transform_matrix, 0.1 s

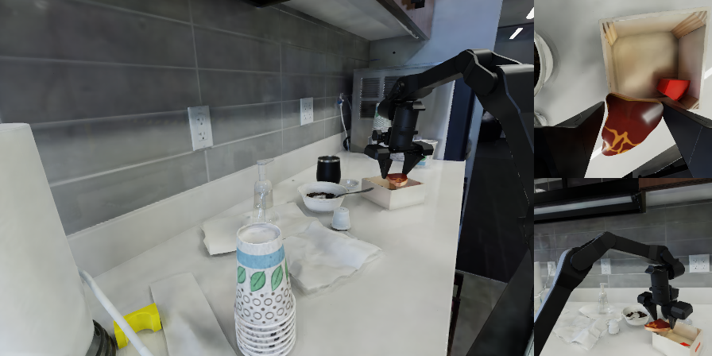R 365 -248 101, 12 -4 -99, -48 -88 -2, 60. Camera 48 534 342, 71 -64 -29, -68 -74 -5
matrix: 0.867 -0.483 0.124 0.365 -0.482 -0.875 -0.041 -0.248 0.129 -0.024 -0.991 0.101; gripper: 0.060

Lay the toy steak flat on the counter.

matrix: 0.903 -0.412 0.121 0.341 -0.411 -0.911 -0.034 -0.217 0.124 -0.019 -0.992 0.096; gripper: 0.054
